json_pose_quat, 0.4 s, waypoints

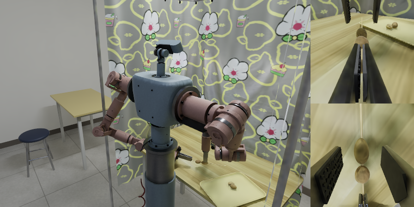R 320 -69 85, 2 -3 -100, -83 -56 1, 44. L 264 13 60, 56 -81 -19, -82 -57 0, 1. Camera -629 -745 834, 59 74 -33, 78 -62 0
{"right": {"position": [0.320, -0.069, 0.085], "rotation": [0.011, 0.884, -0.468, 0.014], "gripper": 0.044}, "left": {"position": [0.264, 0.013, 0.060], "rotation": [0.295, 0.683, -0.361, 0.563], "gripper": 0.001}}

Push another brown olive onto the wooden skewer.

{"right": {"position": [0.366, -0.206, 0.084], "rotation": [0.035, 0.903, -0.427, -0.023]}, "left": {"gripper": 0.000}}
